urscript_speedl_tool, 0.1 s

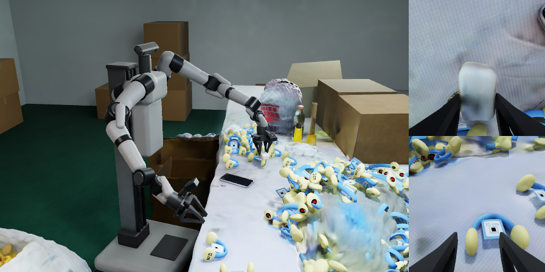R -5 704 1109, 86 47 -19, -20 -3 -98, 43. L 295 714 1723, 5 99 -16, -93 -1 -36, 36. Camera 820, 0 34 94, 100 0 0

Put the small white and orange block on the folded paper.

speedl(in_tool([0.000, 0.000, 0.000, 0.00, 0.00, 0.00]), a=5) # right
rq_move(130) # right
speedl(in_tool([-0.007, -0.006, -0.074, 0.00, 0.00, 0.00]), a=5) # left
rq_move(169) # left
